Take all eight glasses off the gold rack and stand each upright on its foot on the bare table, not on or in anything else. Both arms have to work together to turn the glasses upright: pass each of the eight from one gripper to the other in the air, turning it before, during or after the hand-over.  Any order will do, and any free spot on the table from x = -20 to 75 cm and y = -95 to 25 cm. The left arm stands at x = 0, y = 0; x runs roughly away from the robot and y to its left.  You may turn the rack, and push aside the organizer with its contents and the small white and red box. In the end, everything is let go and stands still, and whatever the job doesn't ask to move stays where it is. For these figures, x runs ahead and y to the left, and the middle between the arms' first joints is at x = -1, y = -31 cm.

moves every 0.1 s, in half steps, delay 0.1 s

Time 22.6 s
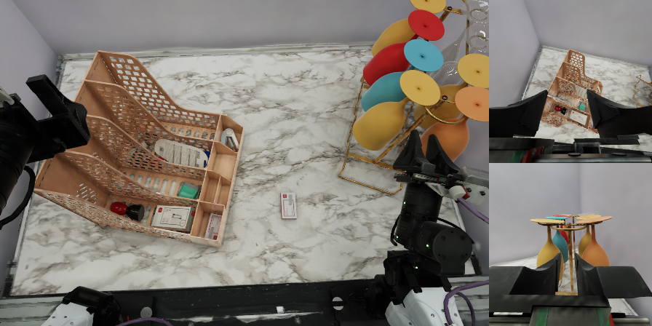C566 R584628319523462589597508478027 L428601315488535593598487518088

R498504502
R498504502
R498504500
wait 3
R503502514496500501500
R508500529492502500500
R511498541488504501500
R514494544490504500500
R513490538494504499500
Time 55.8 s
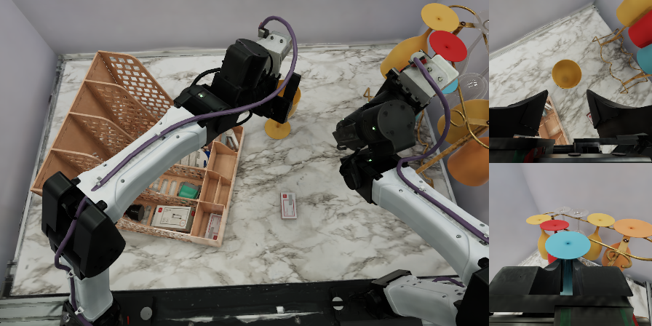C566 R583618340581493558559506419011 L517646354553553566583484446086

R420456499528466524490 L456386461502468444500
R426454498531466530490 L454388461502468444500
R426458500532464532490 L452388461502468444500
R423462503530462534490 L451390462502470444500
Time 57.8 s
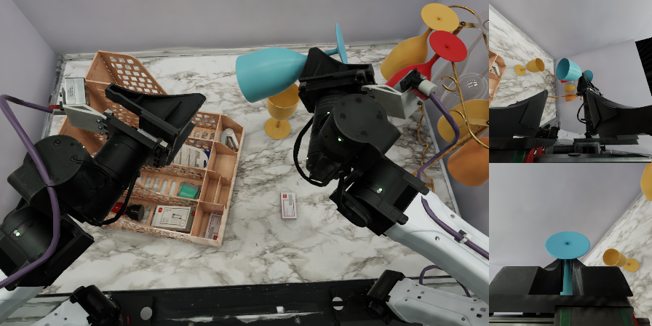C566 R530595338520498598546589493011 L480599315544506589528404493086

R410468493501464549490 L453446455495490452500
R414468491501464549490 L460456468494490456500
R435474492500472537490 L474472483495494468500
R443474490499474533490 L489480507495496479500
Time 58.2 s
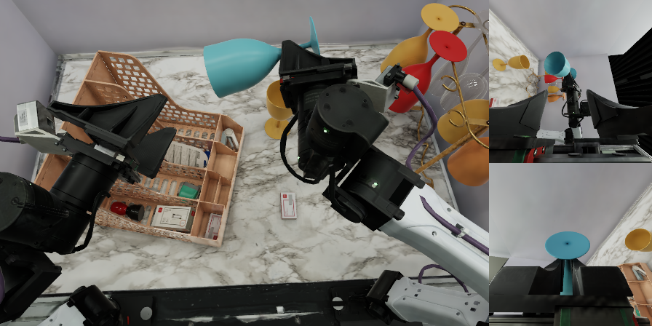C566 R519592338505500600527596499011 L473589307541496591505400494086

R449474491499478531490 L501488524495498487500
R449470491499478531490 L507486529498498490500
R457474491499482525490 L506482525500498492500
R465478491500486520490 L506468517506500490500
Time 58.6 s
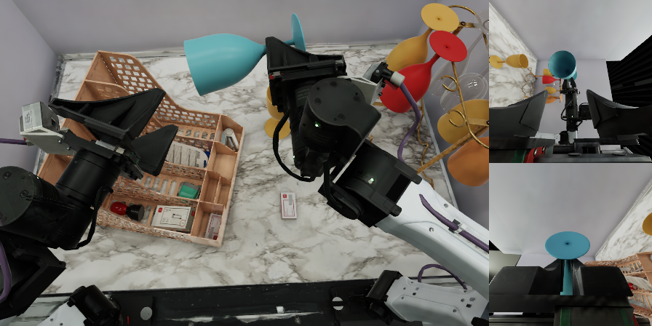C566 R513590338496501600514599499011 L473592310539500592501400499086

R472480492500488516490 L502454510510502488500
R474478492502490516490 L500448510511502487500
R474476494501490514490 L500446510512502489500
R476476493501490514490 L503448512512502489500
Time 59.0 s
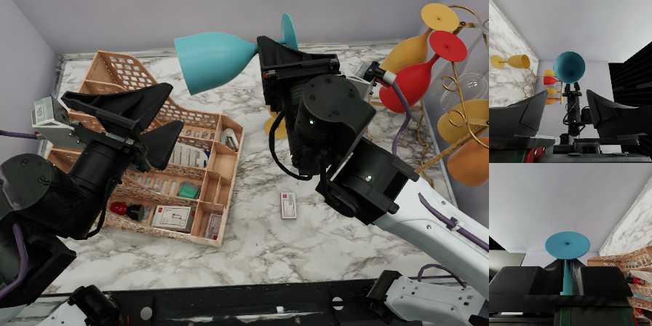C566 R510589338492502600509600498011 L475593313538501592501400501086

R476476493501490514490 L502448510512502489500
R480478492503492512490 L499448506512502489500
R484480491502494510490 L498446500512502489500
R486482493504496507490 L497446495514502491500
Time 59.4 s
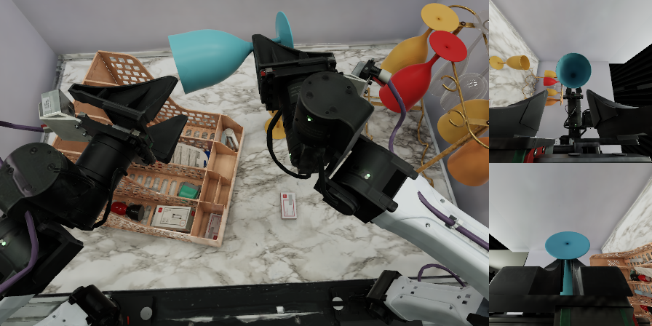C566 R508589338489503599505600498011 L476594316538502592501400502086

R488482492504496507490 L494448493512502491500
R490482494503496505490 L494448491514502491500
R490482494503496505490 L494450491512502491500
R491482496503498505490 L494454491512500491500
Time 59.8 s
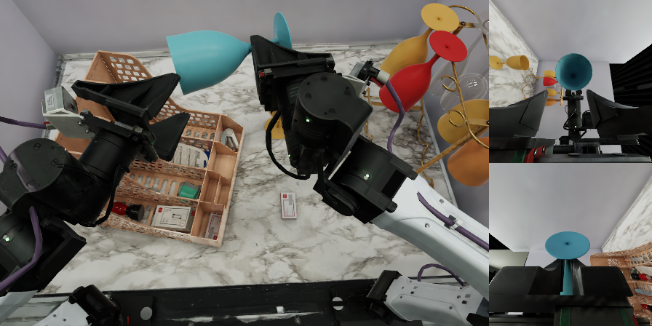C566 R508589337488503599504600498011 L477593317539501592500400501086

R495484497503498505490 L494466493509500494500
R498490498 L495482495
R502494500 L498496498
R502494502 L500504502
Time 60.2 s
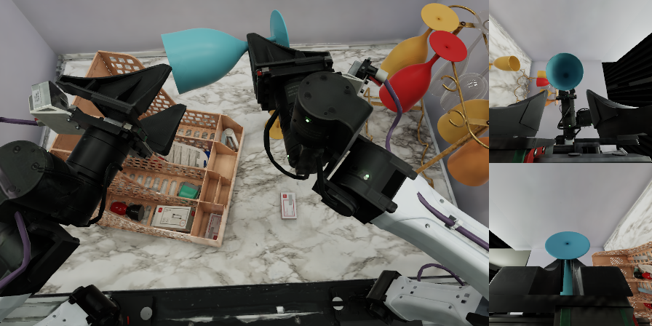C566 R506587337487502599502600498011 L476587316539495592496400496086

R502496502 L500508502
L502508502
L502508502
L502508502
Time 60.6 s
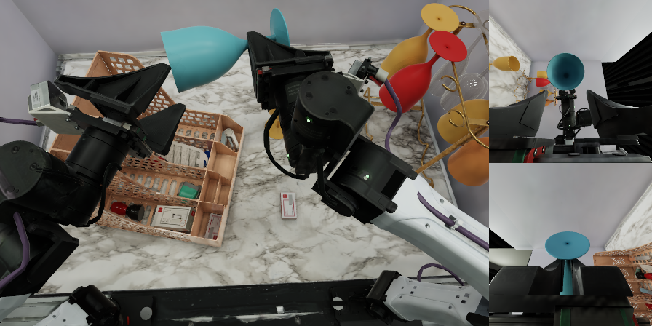C566 R506586337487501599501600499011 L476587316539495592496400496086

L500508502
L502508502
L502508502
L500506502
L508504525495498503500
L513502542493496506500
L512498543495496503500
L513504542493496506500
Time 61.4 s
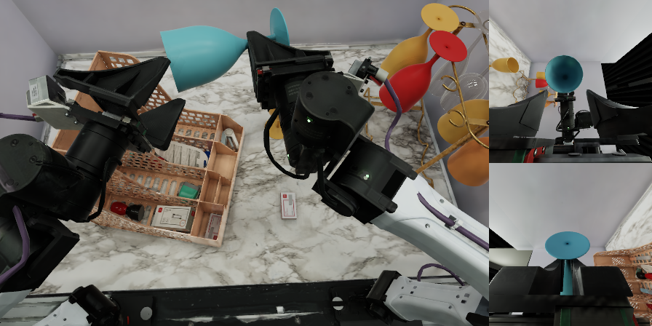C566 R506586337487501599501600499011 L476585318537495593496400496086

L510508535493498506500
L506492527
L502488518
L503496516498498500500
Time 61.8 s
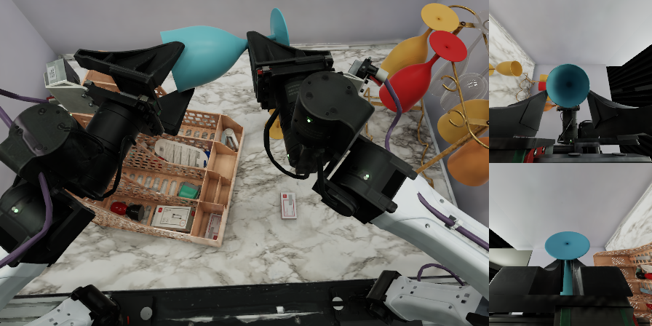C566 R506586337487501599501600499011 L479587325536500593499400500086

L505498515
L504494518498498500500
L504494518
L502494518496496501500
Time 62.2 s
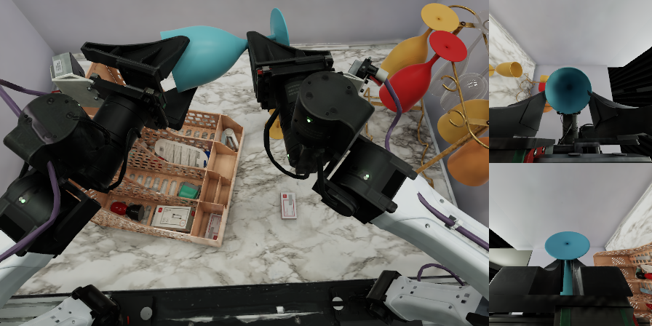C566 R506586337487501599501600499011 L480588328536501593500400501086

L502494516
L499496513
L495498507
L495500503
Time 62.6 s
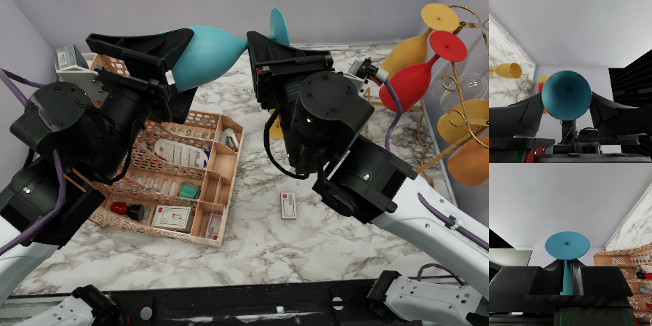C566 R506586337487501599501600499011 L481587330536502593501400502086

L494498501
L494496501
L494496501
L494496501
L494496501
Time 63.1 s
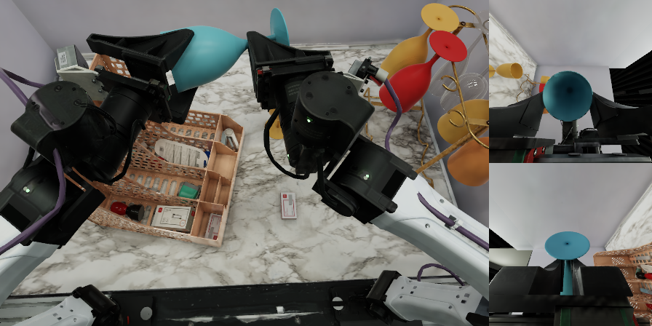C566 R506586337487501599501600499011 L481587330536503593501400503086

L496498501
hold
hold
hold
